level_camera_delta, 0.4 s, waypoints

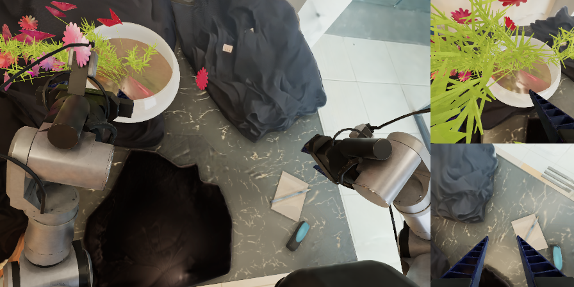R 460 683 295, 11 89 45, 72 24 -65, 54. L -74 630 373, 1 58 81, 100 -1 -1, 103. Camera 851, 27 88 39, 96 -29 0

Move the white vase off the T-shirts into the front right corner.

R508517460471530514485
